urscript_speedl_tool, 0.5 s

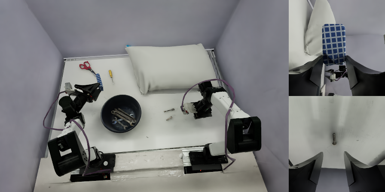R 336 904 366, -10 99 -3, -21 1 98, 49. L -262 764 463, 39 5 92, 5 -100 4, 51. Camera 969, -1 88 47, 100 1 0

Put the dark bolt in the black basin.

speedl(in_tool([-0.002, -0.003, 0.050, 0.00, 0.00, -0.03]), a=5) # right
rq_move(105) # right
speedl(in_tool([0.000, 0.000, 0.000, 0.00, 0.00, 0.00]), a=5) # left
rq_move(220) # left
